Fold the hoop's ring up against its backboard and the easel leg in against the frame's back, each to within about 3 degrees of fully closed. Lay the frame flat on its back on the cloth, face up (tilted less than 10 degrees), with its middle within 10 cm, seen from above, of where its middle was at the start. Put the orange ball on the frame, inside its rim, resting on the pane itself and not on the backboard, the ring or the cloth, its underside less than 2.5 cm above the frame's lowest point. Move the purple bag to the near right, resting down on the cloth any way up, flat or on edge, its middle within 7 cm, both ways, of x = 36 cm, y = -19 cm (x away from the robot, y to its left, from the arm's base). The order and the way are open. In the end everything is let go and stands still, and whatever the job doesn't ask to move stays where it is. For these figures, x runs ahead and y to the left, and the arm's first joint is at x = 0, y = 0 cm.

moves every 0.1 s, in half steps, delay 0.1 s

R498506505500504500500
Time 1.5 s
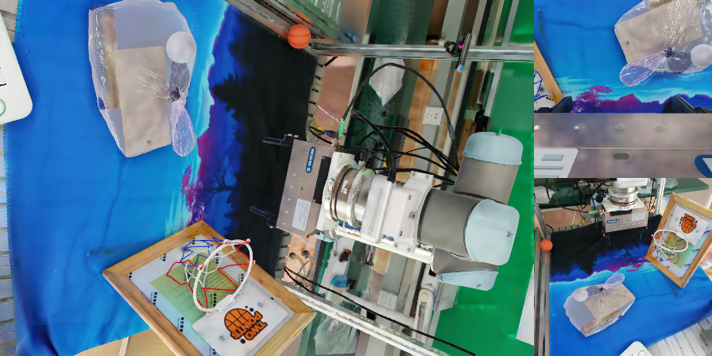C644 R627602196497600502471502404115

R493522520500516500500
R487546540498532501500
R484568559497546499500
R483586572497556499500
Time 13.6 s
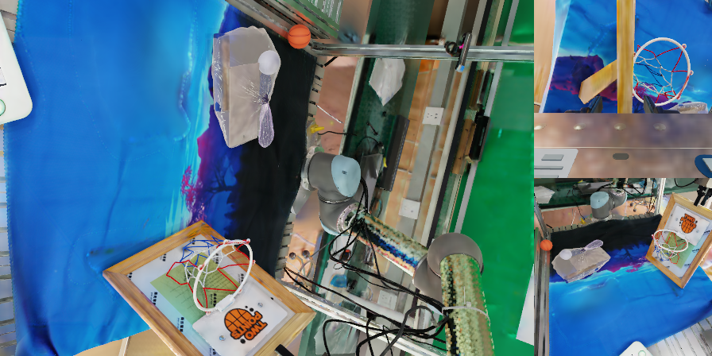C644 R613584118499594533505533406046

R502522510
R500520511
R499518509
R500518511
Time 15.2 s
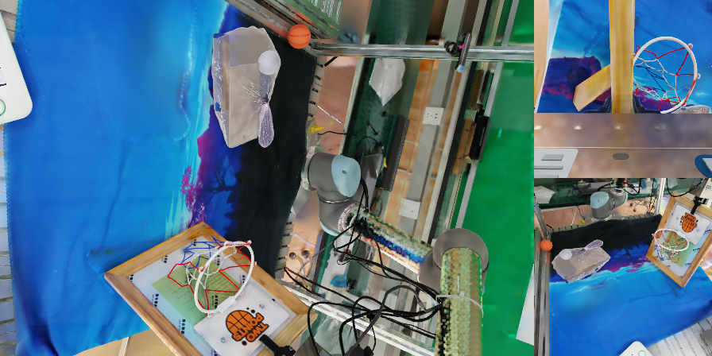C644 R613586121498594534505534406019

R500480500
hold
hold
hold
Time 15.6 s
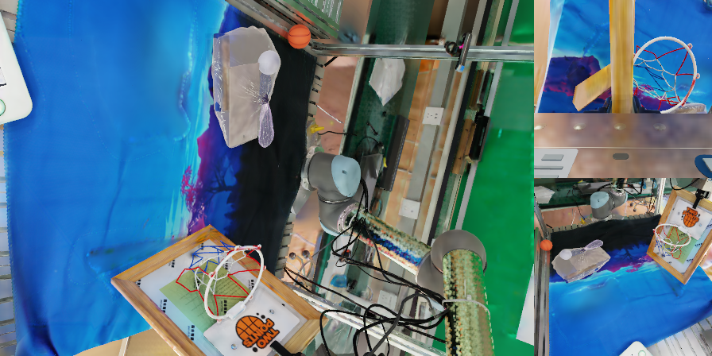C644 R613584121498594534505534406019

R501496513513502501490
R504492524529504501490
R504492524529504501490
R504494524529504501490
R503496527530504500490
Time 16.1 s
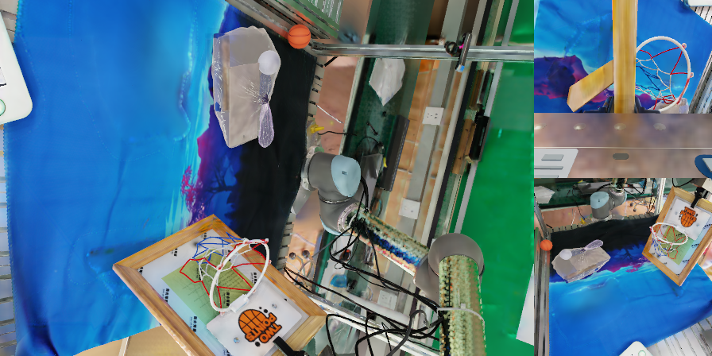C644 R614583125499588547503547412018

R504496524529504501490
R504498524529504501490
R505500528530504500490
R505500526528504499490
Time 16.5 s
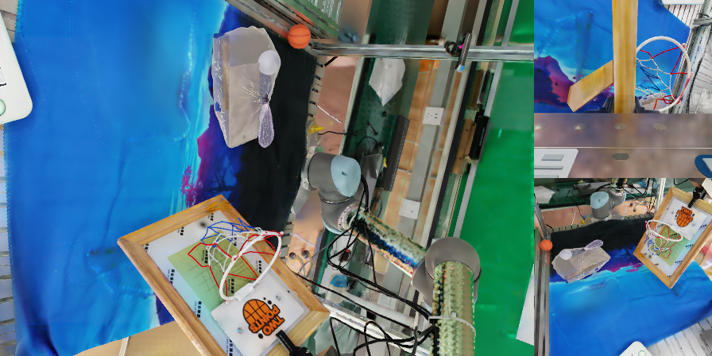C644 R614582130500575566500566425018

R505504526526504500490
R505508526526504500490
R505510533530502500490
R504512531528502499490
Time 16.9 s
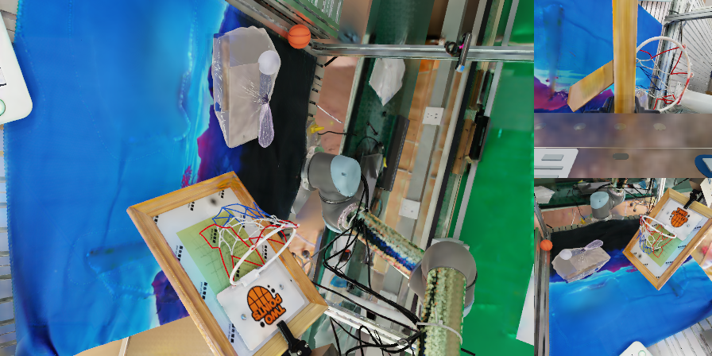C644 R615583135501564577499577437018

R504514531525502498490
R504514531525504498490
R505512526522502500490
R504514524517502499490
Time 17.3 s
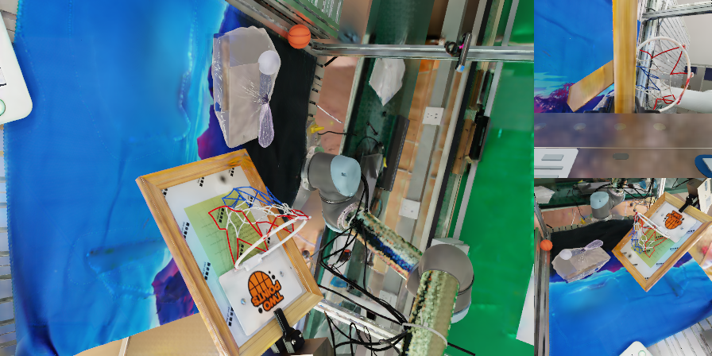C644 R616586140503552586498586448018

R504518524511500500490
R505518526511502500490
R505520528509502501490
R505514528511502500490
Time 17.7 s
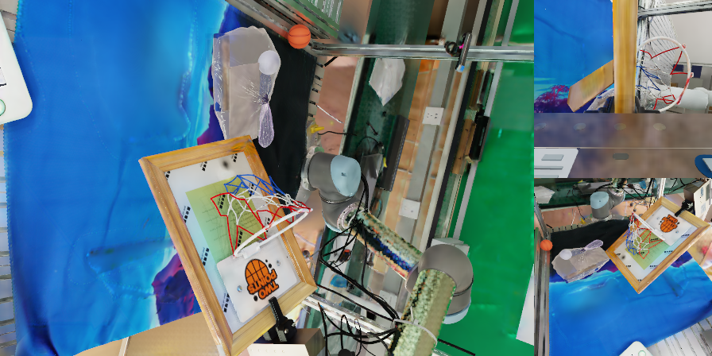C644 R617589144504547588497588453018

R505520528510500498490
R505516528511500500490
R503514523507500501490
R502516514505502502490
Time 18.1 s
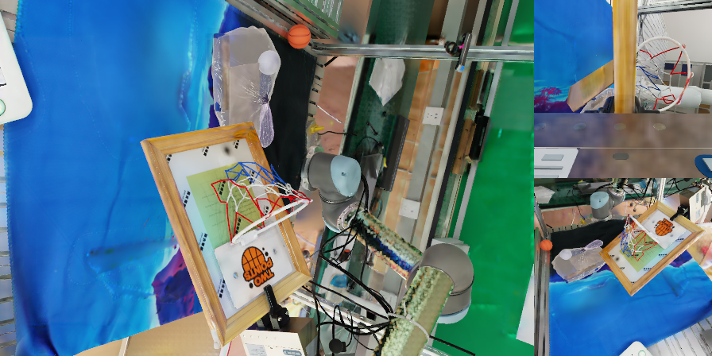C644 R618593149504541591498591459018

R500522506
R502530504504502500490
R501534502506500498490
R501532502506500500490
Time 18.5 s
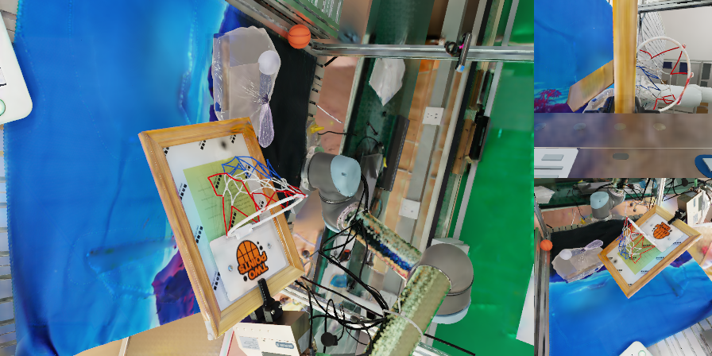C644 R618597149505539592497592461018

R502522499
R498518490
R494516481
R492520475
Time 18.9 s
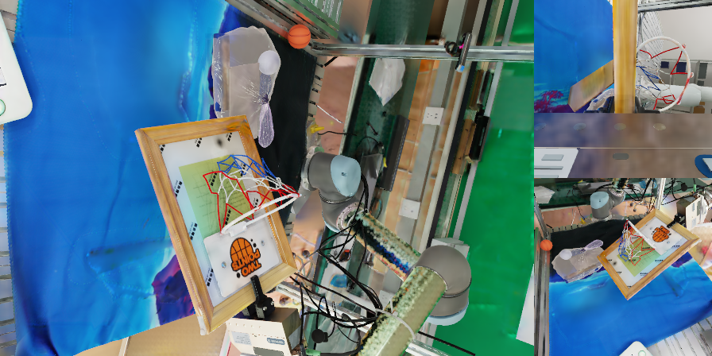C644 R618601148505538592497592462018

R492520475
R492520475
R495514483
R495514483
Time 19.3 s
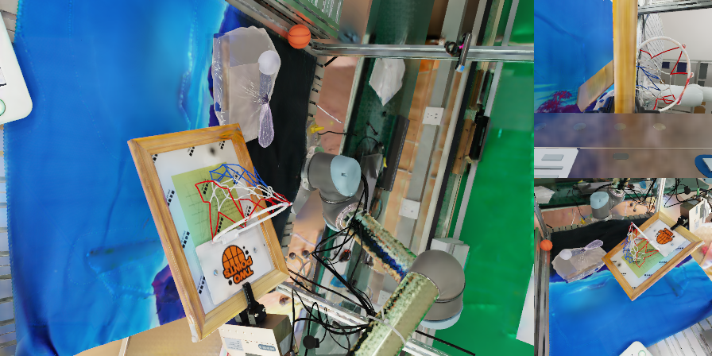C644 R616605144505538592497592462018

R496516480
R494522474
R494522474
R492522475
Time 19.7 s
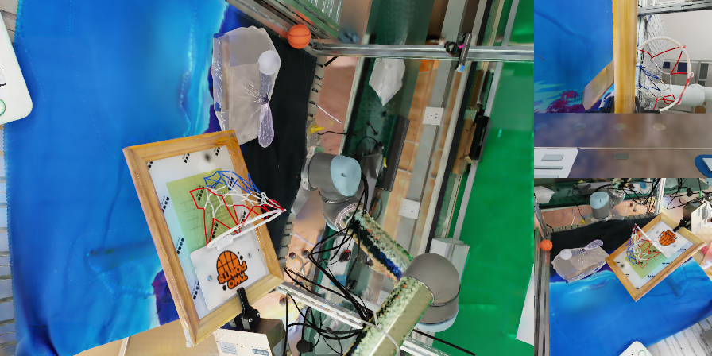C644 R615608140505538592497592462018

R495516483
R496516484
R497518482
R494524476
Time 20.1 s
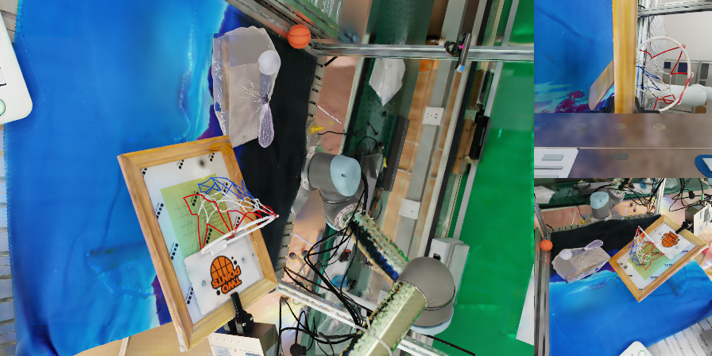C644 R614611136505538592497592462018

R494524476
R495524478
R496518484
R497518484
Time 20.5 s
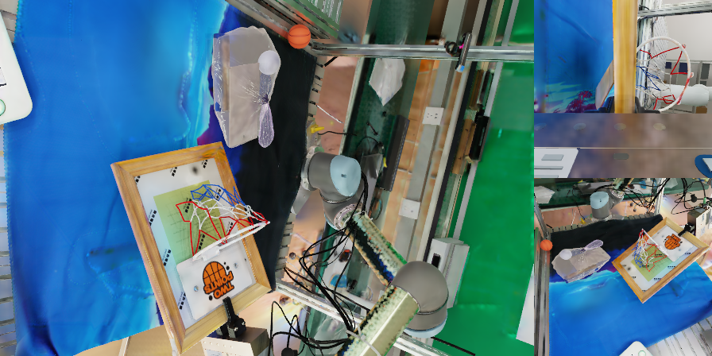C644 R613615133505538592497592462018

R497520482
R495526478
R496526480
R496526480
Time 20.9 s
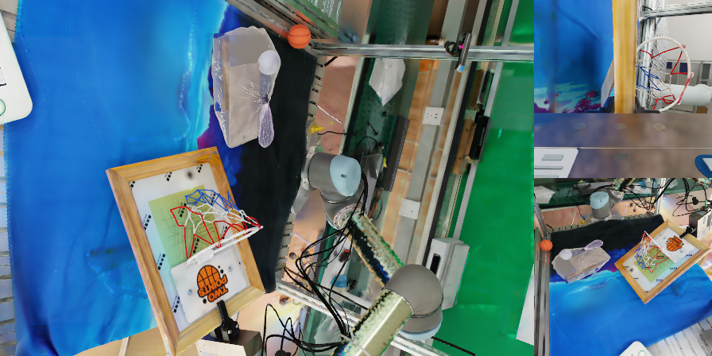C644 R613619129505538592497593462018

R499516487
R497518488
R498520486
R499528481
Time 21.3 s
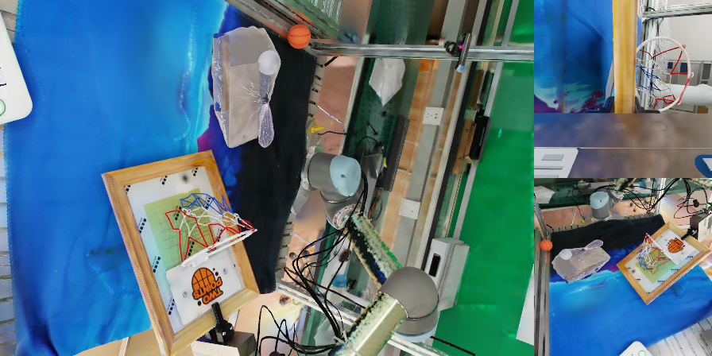C644 R612623127505538592497593462018

R499528481
R497522488
R496520486499500498514
R497522484497500499508
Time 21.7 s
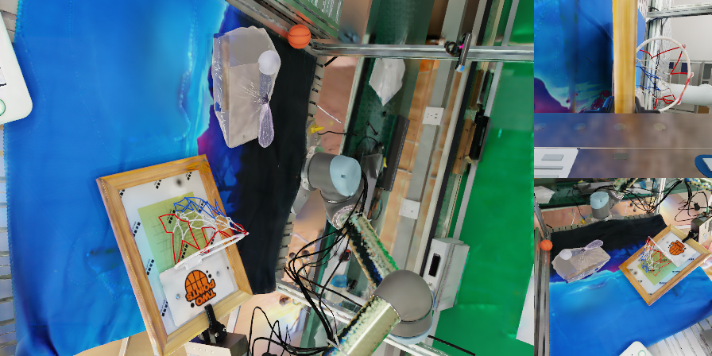C644 R612627124505538592497592462020

R500520485494500500539
R501514491494500500532
R502514495491500499540
R500516494491500499537
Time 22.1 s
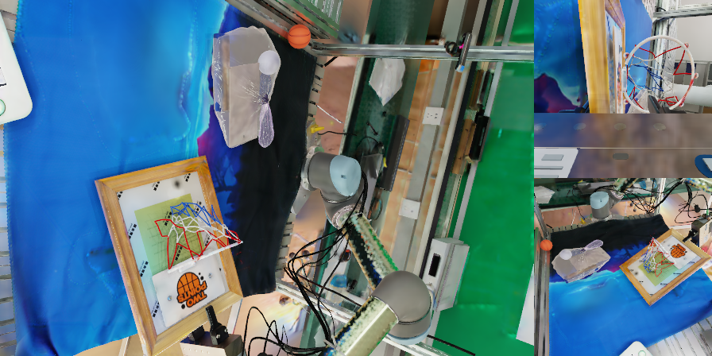C644 R612630122505541591498591459068

R500524494489500500540
R500526494492500501529
R501530493492500501514
R500520496
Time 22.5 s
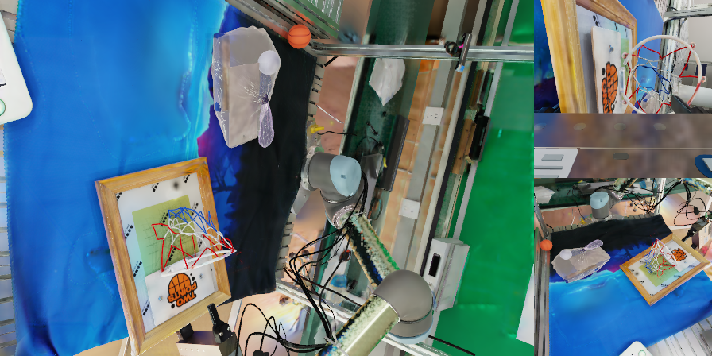C644 R612635120505547588497589454114

R500520494496500500500
R500522494496500500500
R501532491
R501526493
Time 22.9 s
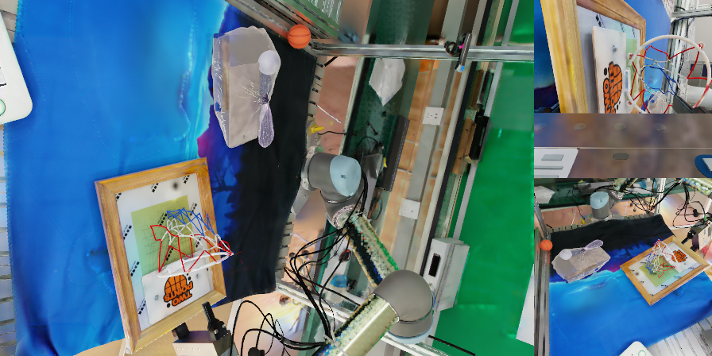C644 R611639119505549587497587451114

R501524491498500501500
R501526491
R501528491
R501526491
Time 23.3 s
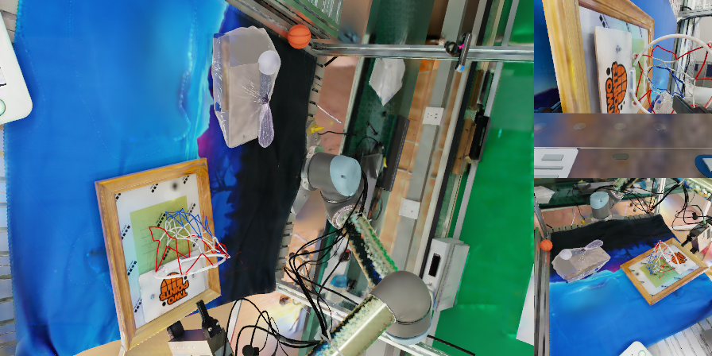C644 R611644117504550586497587450114

R501524491
R500518485
R499512477
R500504470
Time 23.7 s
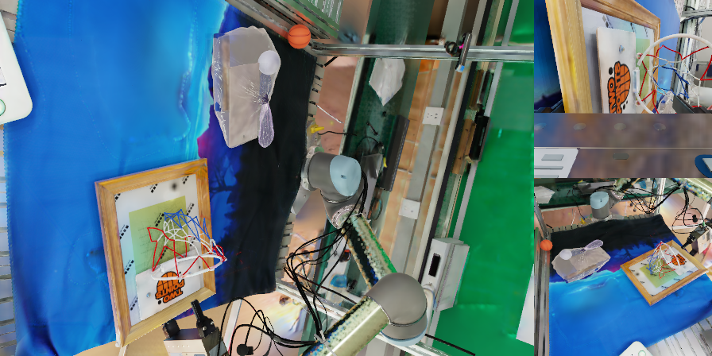C644 R611647115504550586497587450114

R499504468
R499502468
R499502468
R500482474489500500500
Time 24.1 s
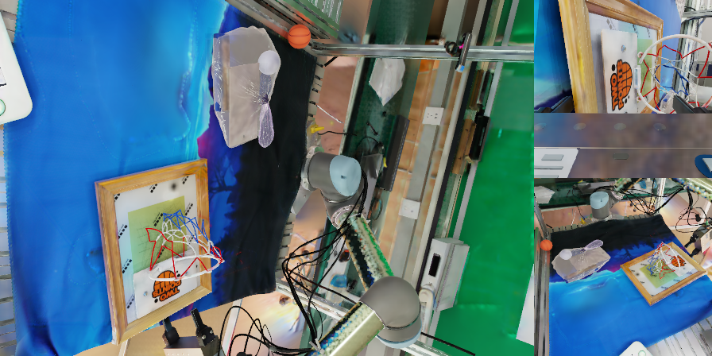C644 R611647109504550586497587450114

R501464482480500500500
R500438506468500501487
R502422525461502501487
R504414550458502503460
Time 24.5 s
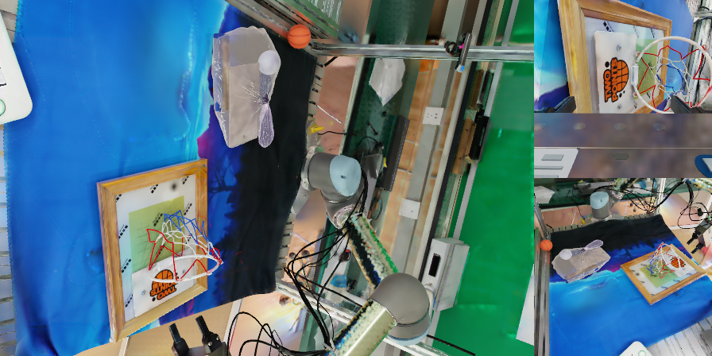C644 R611638109504564577497577436102

R504416561460500502465
R504420572462500503460
R504420572461500501462
R504420572460500502460
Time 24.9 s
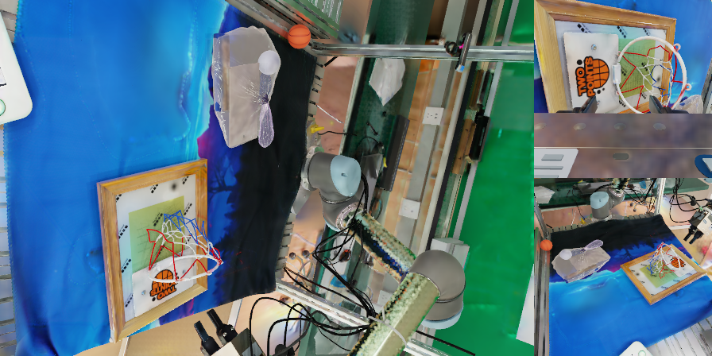C644 R612624120504581558495559419043

R506420571460500502460
R504450546475500502471
R502478521490500502489
hold
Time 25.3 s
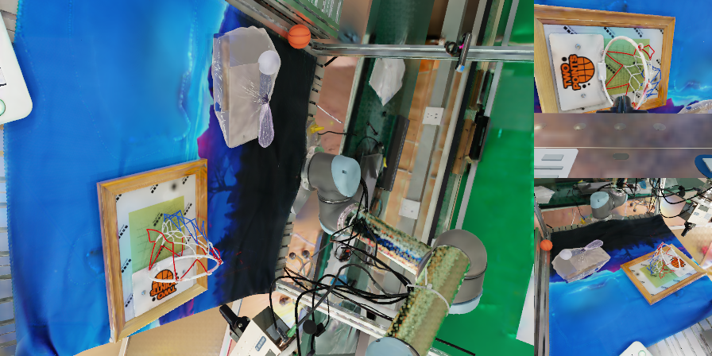C644 R612614129503590543495543410000

hold
hold
hold
R502500510497500499500
R501502523496500500500
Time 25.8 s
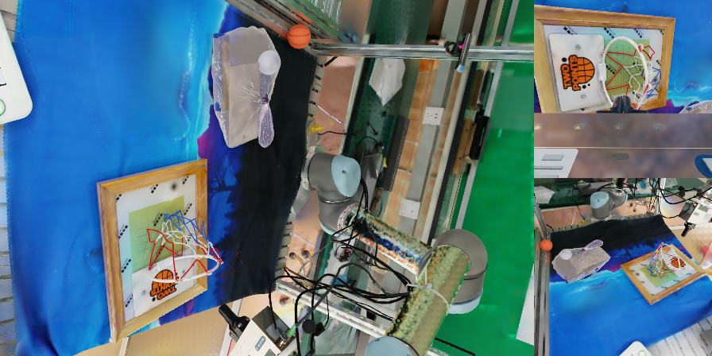C644 R612614129502590543495543410000

R501504532494500500500
R501504534494500500500
R501502532494500500500
R501502534494500500500
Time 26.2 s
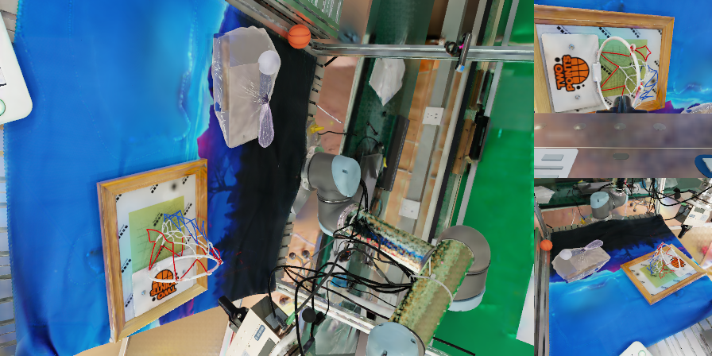C644 R612614135502592540495540408000

R502502530494500500500
R502504530494502500500
R500506530494502500500
R501508532494500500500
